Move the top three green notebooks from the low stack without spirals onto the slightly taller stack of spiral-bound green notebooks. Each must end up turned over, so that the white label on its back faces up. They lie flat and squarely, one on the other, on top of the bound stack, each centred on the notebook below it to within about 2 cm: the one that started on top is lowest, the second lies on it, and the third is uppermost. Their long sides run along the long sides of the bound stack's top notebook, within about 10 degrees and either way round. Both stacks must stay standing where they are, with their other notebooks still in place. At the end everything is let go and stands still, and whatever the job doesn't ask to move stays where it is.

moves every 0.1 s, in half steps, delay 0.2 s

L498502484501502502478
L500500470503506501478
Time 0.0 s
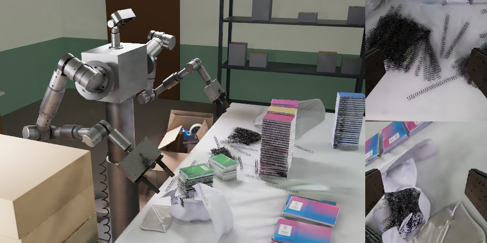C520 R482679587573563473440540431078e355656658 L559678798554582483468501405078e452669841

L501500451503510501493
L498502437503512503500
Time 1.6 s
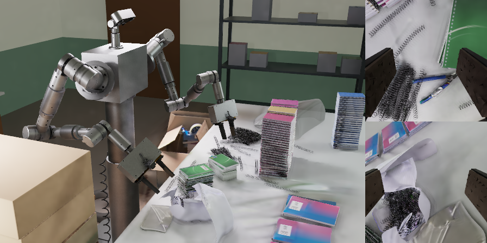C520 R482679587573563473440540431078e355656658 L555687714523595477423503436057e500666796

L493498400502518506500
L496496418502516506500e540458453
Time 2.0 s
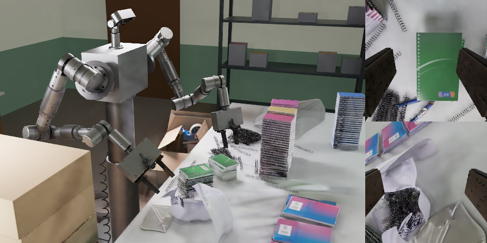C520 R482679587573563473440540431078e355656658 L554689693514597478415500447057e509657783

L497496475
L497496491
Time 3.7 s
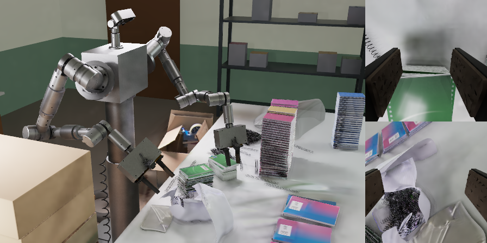C520 R482679587573563473440540431078e355656658 L557706679513597478413500450045e513652778

L500526500
L500514500e508496505
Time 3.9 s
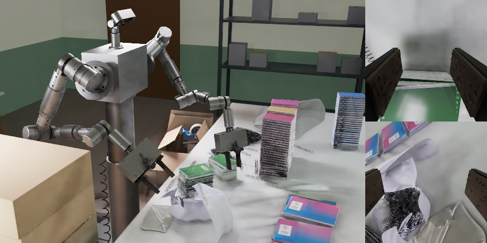C520 R482679587573563473440540431078e355656658 L557710679513597478413500450045e512652778

L500504500e510496505
hold
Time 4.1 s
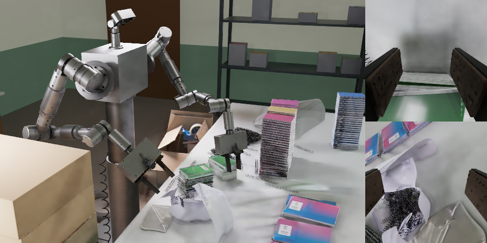C520 R482679587573563473440540431078e355656658 L556712678512597478413500451045e513652778

hold
hold
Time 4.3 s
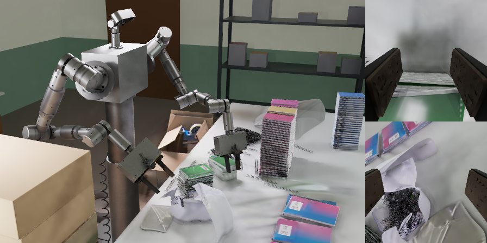C520 R482679587573563473440540431078e355656658 L556712678512597478413500451045e513652778

L495500510
L490500519
L484502527
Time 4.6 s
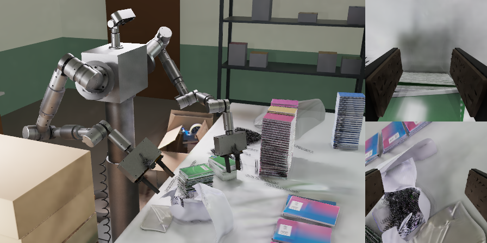C520 R482679587573563473440540431078e355656658 L556711678513597477413500451045e513653779

L483504534
L482502532
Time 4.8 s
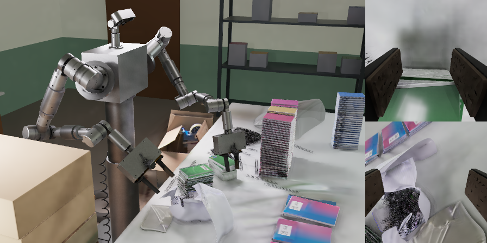C520 R482679587573563473440540431078e355656658 L555711681513597477413500451045e512655781

L481504535e500516534
L486502531e503510531
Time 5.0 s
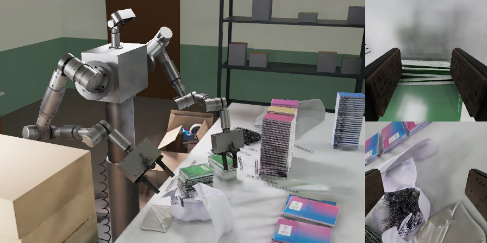C520 R482679587573563473440540431078e355656658 L552711685513597477413500451045e511657786

L490502525
L494502513
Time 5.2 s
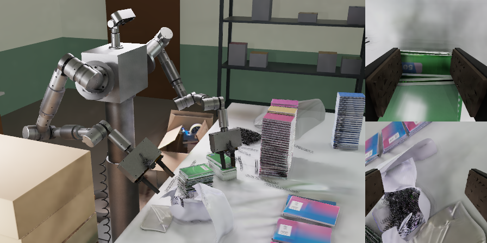C520 R482679587573563473440540431078e355656658 L551711688513597477413500451045e510658788

L497502503
hold
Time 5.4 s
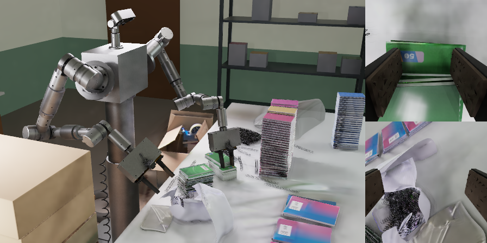C520 R482679587573563473440540431078e355656658 L550711689513597477413500451045e510659789

hold
L502490499499506496533
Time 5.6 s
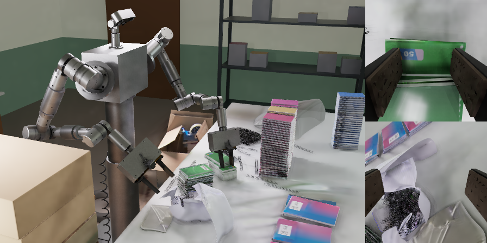C520 R482679587573563473440540431078e355656658 L550711689513597477413500451045e510659789

L502480499497510492533
L501460497495516485515
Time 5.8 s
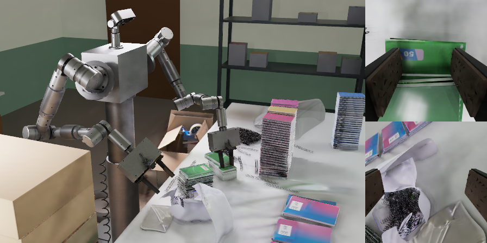C520 R482679587573563473440540431078e355656658 L550710689513596477412500452063e510659790

L503444497492522477500
L498450511489530470500
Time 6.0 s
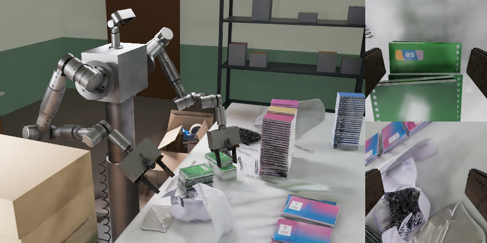C520 R482679587573563473440540431078e355656658 L550706689517595474410504457078e510659792

L489460528486536462500
L480478544482542457500
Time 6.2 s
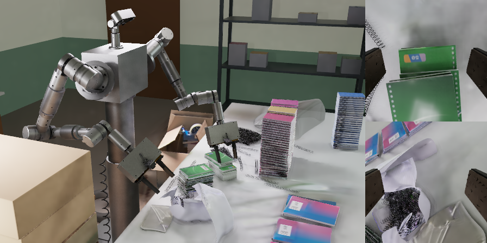C520 R482679587573563473440540431078e355656658 L550700689524591467406513467078e510661798

L474492558482546456500
L469494562481548454500
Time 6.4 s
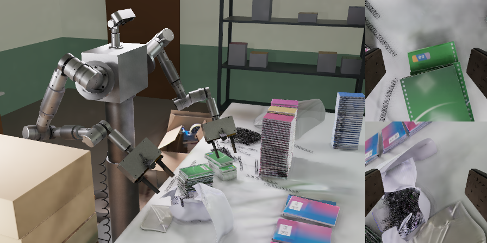C520 R482679587573563473440540431078e355656658 L548696692533584456406527481078e508664810

L471500566483546453500
L471504572485544454500
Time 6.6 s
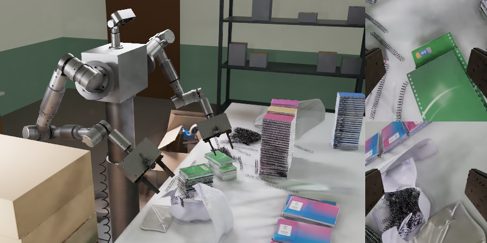C520 R482679587573563473440540431078e355656658 L545695699538574444410543496078e505664828

L468500569483548453500
L472500570483548453500
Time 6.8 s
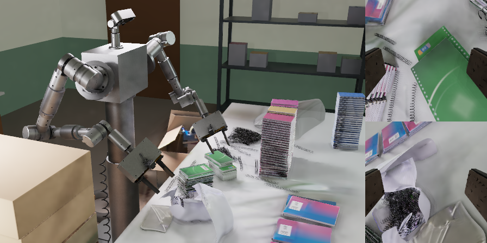C520 R482679587573563473440540431078e355656658 L542694705539562432419558508078e502661846

L469498567483546453500
L466500565483548453500
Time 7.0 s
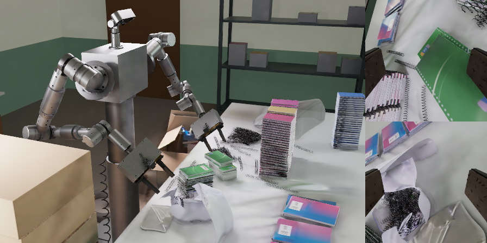C520 R482679587573563473440540431078e355656658 L539693712535550421433573517078e498656861

L466502565483548453500
L476518556486538461500
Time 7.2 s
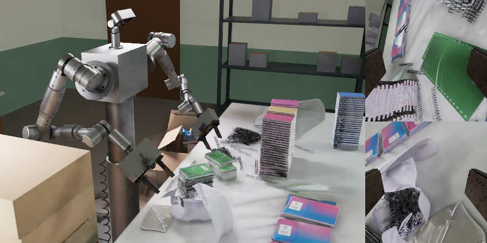C520 R482679587573563473440540431078e355656658 L535692718527538412452585522078e492650872

L480526539488534466500
L490546521492524477500
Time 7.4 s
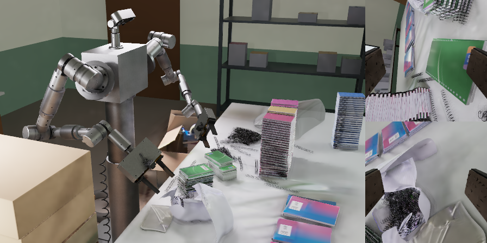C520 R482679587573563473440540431078e355656658 L531694725516527405473594523078e485648877

L498556505492516484500
L499544498496510489500
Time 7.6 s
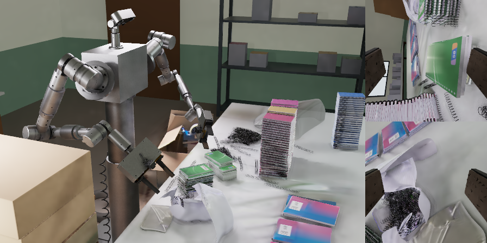C520 R482679587573563473440540431078e355656658 L530699727510523403482596521078e482650876

L501530497498508494500e504514482
L501514497
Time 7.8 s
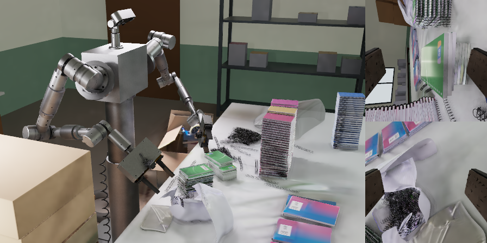C520 R482679587573563473440540431078e355656658 L530703726508522403486597521078e482652874

hold
hold
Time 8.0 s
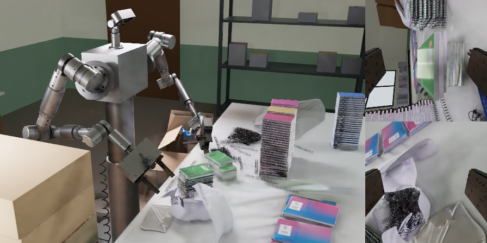C520 R482679587573563473440540431078e355656658 L530705726507522403487597521078e482653873

hold
hold
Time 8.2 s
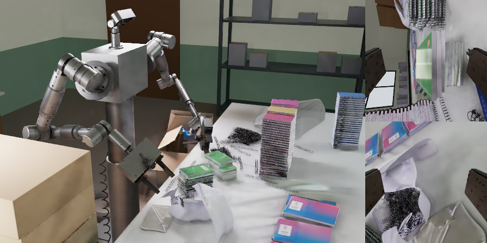C520 R482679587573563473440540431078e355656658 L530705726506522403487597521078e483653872

L506502487
L513504476
L519504463
L522502456
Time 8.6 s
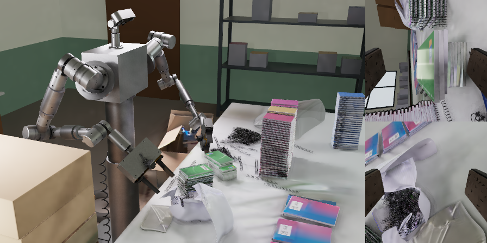C520 R482679587573563473440540431078e355656658 L532705723506521403488597521078e485654870

L520498461
L516498469
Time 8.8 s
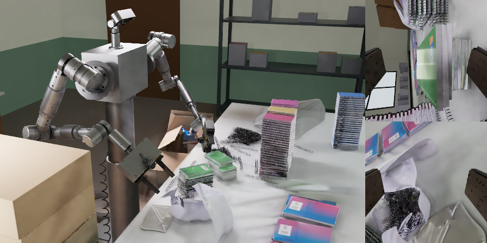C520 R482679587573563473440540431078e355656658 L535706718506521403489597521078e488656867

L509500484
L503500497
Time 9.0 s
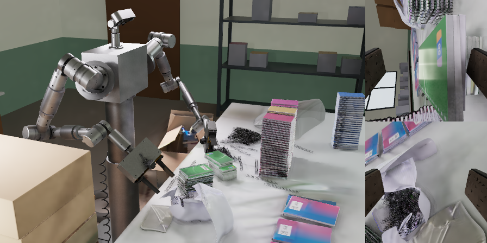C520 R482679587573563473440540431078e355656658 L536706716506521403489597521078e489657865

hold
hold
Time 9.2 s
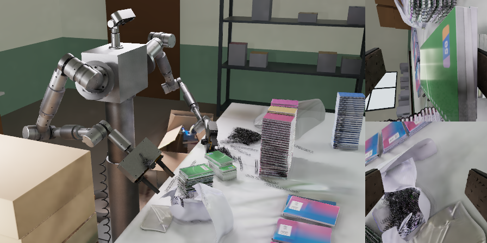C520 R482679587573563473440540431078e355656658 L536705715506521402489597520078e490657864

hold
L500498500500502500460
L500496500500500500460
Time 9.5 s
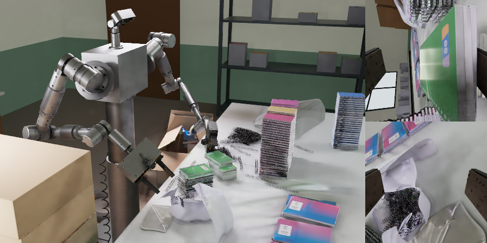C520 R482679587573563473440540431078e355656658 L536705715506521402489597520078e490657864

L498498501500500500460
L499496498500500500460
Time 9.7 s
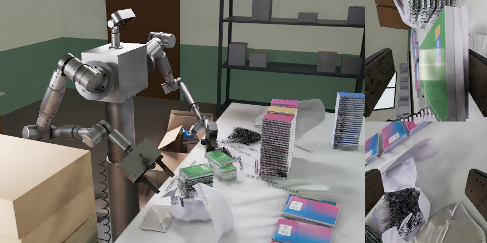C520 R482679587573563473440540431078e355656658 L536705715506521403489597521042e490657864

L502496499500500500472
L500498500500500500482
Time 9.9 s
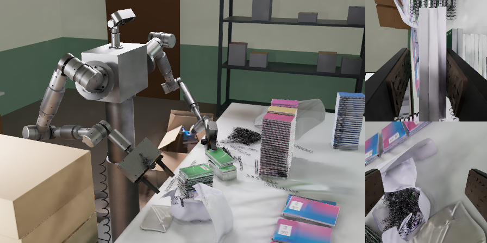C520 R482679587573563473440540431078e355656658 L536704715506521402489597520018e490657864

L500496500500500500483
L500496500500500500483
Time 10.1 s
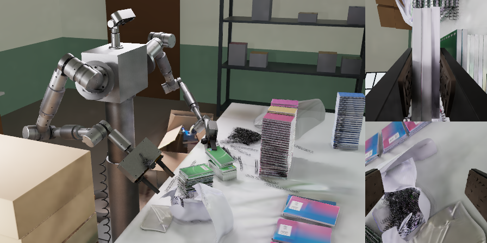C520 R482679587573563473440540431078e355656658 L536704715506521402489597520018e490657864

hold
hold
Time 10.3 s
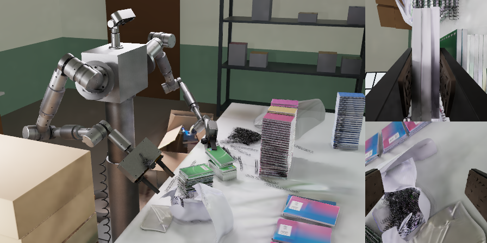C520 R482679587573563473440540431078e355656658 L536704715506521402489597520018e490657865

L500488500502502495490
L500478500505504492490
L500462500510506481490
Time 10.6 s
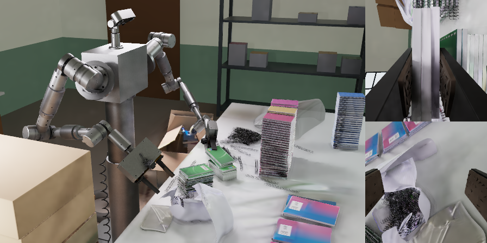C520 R482679587573563473440540431078e355656658 L536704715507522403490597521018e491656865

L499450498513508472490
L501450496518516457490
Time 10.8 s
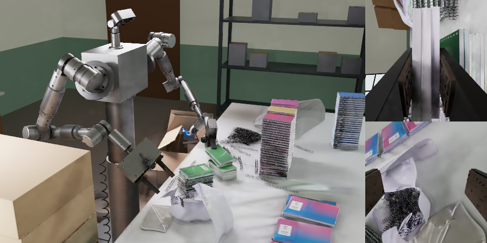C520 R482679587573563473440540431078e355656658 L536700715506525403496597525018e495653868

L502458495523520447490
L503460490525524435490
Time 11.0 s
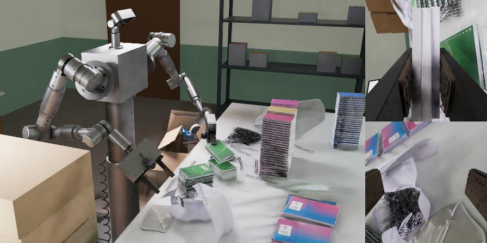C520 R482679587573563473440540431078e355656658 L535695715505531405511594531018e504646870

L500466489528528430490
L498470490530528430490
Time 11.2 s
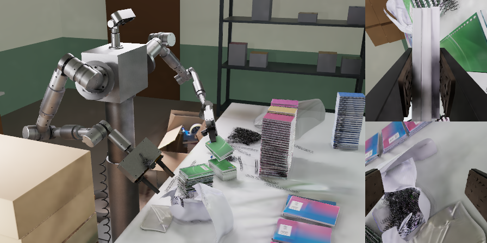C520 R482679587573563473440540431078e355656658 L536691714505539408535586538018e518635870

L509464488527528428490
L511464483525530427490
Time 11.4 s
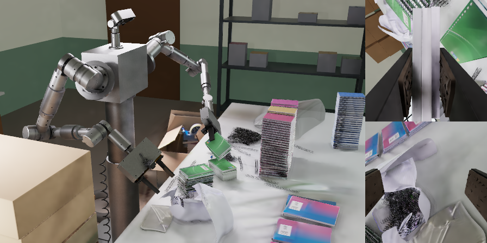C520 R482679587573563473440540431078e355656658 L535689713506547412559569542018e535618864

L514466480524532425490
L506468476518534427490
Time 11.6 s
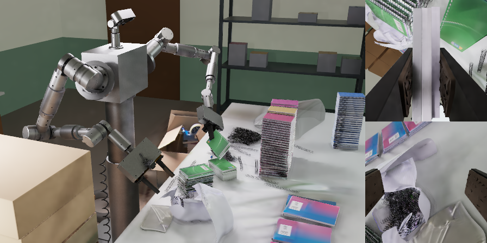C520 R482679587573563473440540431078e355656658 L536686712511554416579546540018e548601853

L502468471514536427490
L501478468508538429490
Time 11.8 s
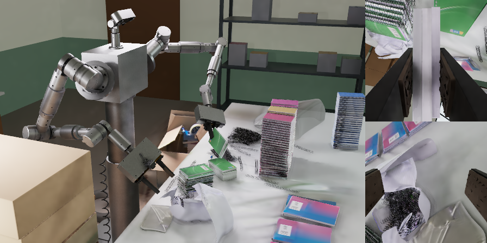C520 R482679587573563473440540431078e355656658 L537683710515557419593519531018e554590843

L498484465505542432490
L496486461498546437490
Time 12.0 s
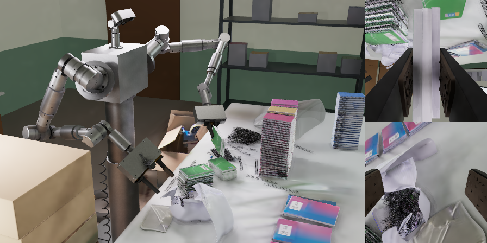C520 R482679587573563473440540431078e355656658 L536680707518555419598491517018e556585835

L495488457495552440490
L494496455491554441490
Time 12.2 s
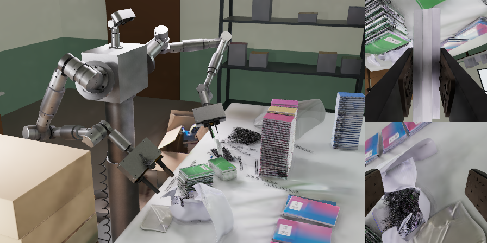C520 R482679587573563473440540431078e355656658 L536679703517551416595468499018e557584831

L494498455490554444490
L493502458489554447490
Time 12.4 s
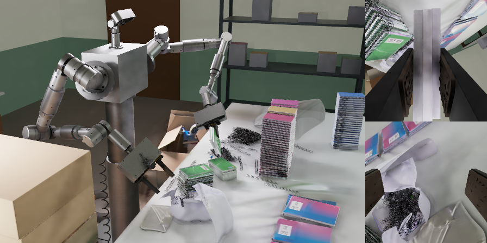C520 R482679587573563473440540431078e355656658 L536678698510545411583447482018e557585829

L495502457487554447490
L492504456485554448490e506484434
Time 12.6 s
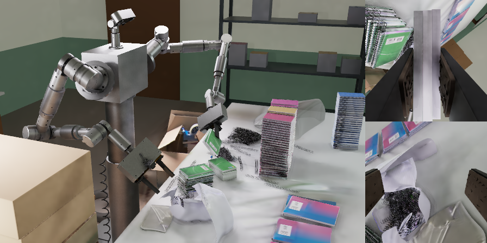C520 R482679587573563473440540431078e355656658 L535678693500541409566431469018e557587828

L493504458484552450490e504470411
L493506458480550456490
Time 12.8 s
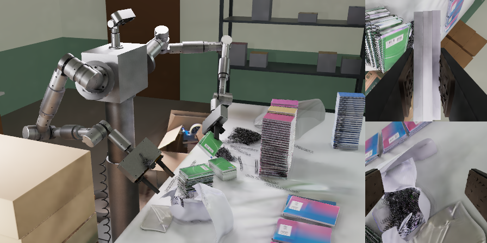C520 R482679587573563473440540431078e355656658 L534679689489537408544419462018e558587822

L492510460477548460490
L491516463477548466490
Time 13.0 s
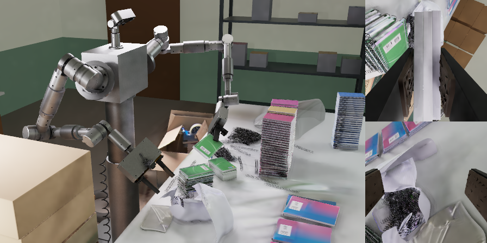C520 R482679587573563473440540431078e355656658 L534679684478533408523410462018e558585813

L491520463475546473490
L490520467476542475490
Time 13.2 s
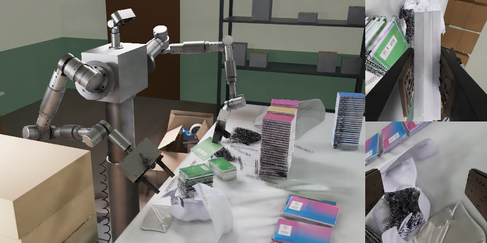C520 R482679587573563473440540431078e355656658 L533681680465529411504405468018e557587803

L489520470475540477490
L492516479482528485490
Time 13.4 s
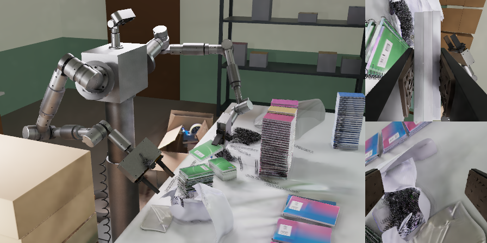C520 R482679587573563473440540431078e355656658 L533682676454524415491403478018e555592795

L493512488490516491490
L495506493496508495490
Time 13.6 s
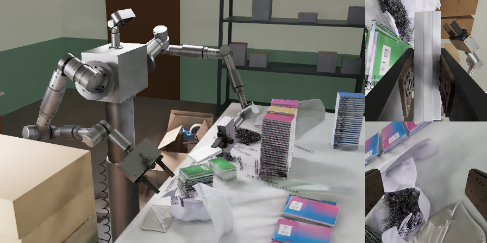C520 R482679587573563473440540431078e355656658 L531684674444521420481403487018e552598788

hold
hold
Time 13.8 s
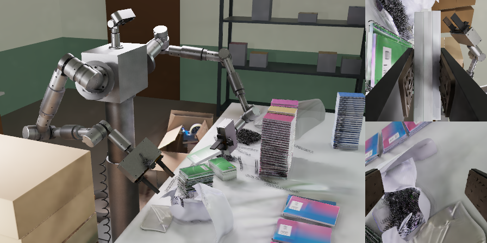C520 R482679587573563473440540431078e355656658 L532685674444521420480403488018e552599787

hold
hold
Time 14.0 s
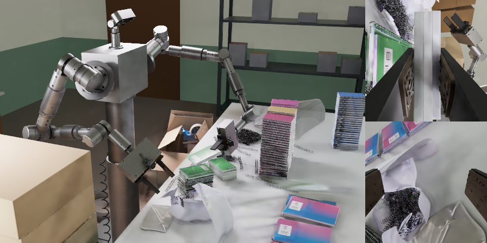C520 R482679587573563473440540431078e355656658 L532685674444521420480403488018e552599786

L499508498
L496518495
L493526492
L490530491
